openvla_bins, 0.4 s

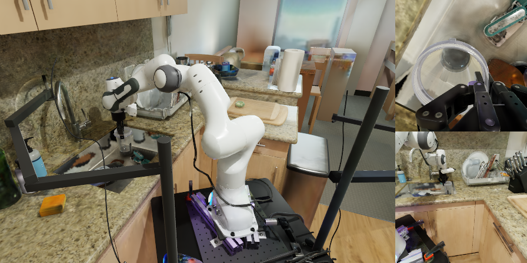R -439 29 1388, -1 87 49, 23 48 -85, 10. Camera 845, 1 -87 -49

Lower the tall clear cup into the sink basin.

128 126 127 128 127 129 114
